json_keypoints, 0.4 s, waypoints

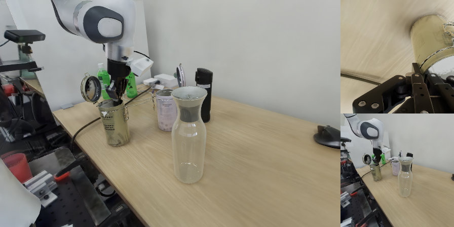R 374 194 139, -14 20 -97, -81 -59 0, 5. Camera 122 -401 396, 58 67 -46, 74 -67 -6
{"arm": {"points": [391.0, 170.3, 255.5, 384.3, 201.7, 139.1, 363.8, 186.9, 139.1]}}

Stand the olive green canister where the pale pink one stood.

{"arm": {"points": [391.3, 169.2, 256.5, 399.7, 211.0, 139.9, 348.1, 173.6, 140.2]}}
